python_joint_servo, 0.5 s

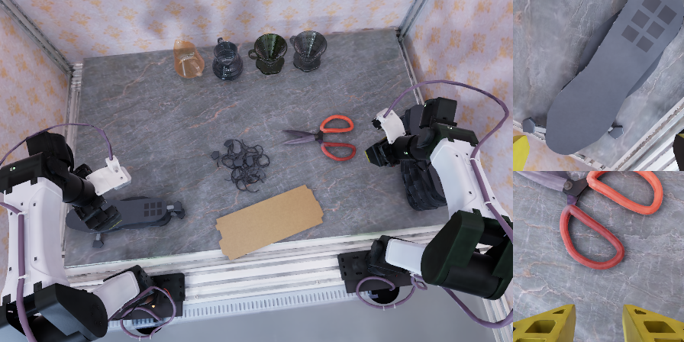R joints -22 79 52 -48 -27 -44, 283 -333 116, 38 34 -86, 47 -87 -14, 28. L joints 20 76 64 -75 1 74, 214 363 155, 6 -1 -100, -84 -54 -4, 92. Camera -4 3 878, 33 -2 -94, -11 -99 -2
right.servo_j([-0.377, 1.379, 0.912, -0.837, -0.468, -0.767])
right.gripper.move(0.028)
left.servo_j([0.341, 1.330, 1.126, -1.309, 0.026, 1.290])
left.gripper.move(0.092)

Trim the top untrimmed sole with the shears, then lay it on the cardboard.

right.servo_j([-0.255, 1.378, 0.668, -0.347, -0.640, -0.795])
left.servo_j([0.299, 1.357, 1.006, -1.197, 0.018, 1.645])
left.gripper.move(0.093)
